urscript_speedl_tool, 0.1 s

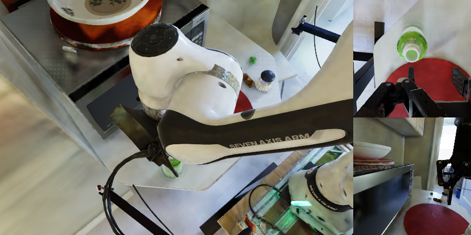R -25 575 237, 1 100 -1, -69 1 73, 56. Camera 826, 0 89 45, 100 0 0

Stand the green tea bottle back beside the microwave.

speedl(in_tool([0.029, -0.022, 0.004, -0.02, -0.01, -0.03]), a=5)
rq_move(93)
